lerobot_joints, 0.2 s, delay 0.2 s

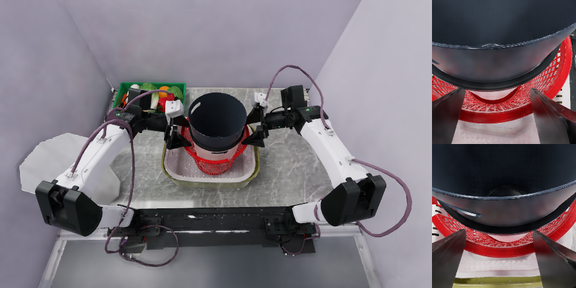R joints 10 81 75 -48 -65 -50, 280 -112 276, 7 94 -34, 100 -8 -2, 85. L joints -17 79 72 -38 61 38, 272 86 276, 8 -94 -35, -99 -10 5, 82. Camera -124 7 864, 51 -3 -86, -2 -100 2
{"right_j1.pos": 9.9, "right_j2.pos": 81.4, "right_j3.pos": 74.8, "right_j4.pos": -48.0, "right_j5.pos": -65.2, "right_j6.pos": -50.0, "right_grip.pos": 94, "left_j1.pos": -17.0, "left_j2.pos": 78.7, "left_j3.pos": 71.5, "left_j4.pos": -38.0, "left_j5.pos": 61.2, "left_j6.pos": 38.1, "left_grip.pos": 92}

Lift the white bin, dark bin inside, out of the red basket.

{"right_j1.pos": 12.2, "right_j2.pos": 80.1, "right_j3.pos": 71.8, "right_j4.pos": -39.8, "right_j5.pos": -62.2, "right_j6.pos": -43.0, "right_grip.pos": 95, "left_j1.pos": -19.2, "left_j2.pos": 78.8, "left_j3.pos": 70.9, "left_j4.pos": -32.6, "left_j5.pos": 57.0, "left_j6.pos": 34.4, "left_grip.pos": 93}
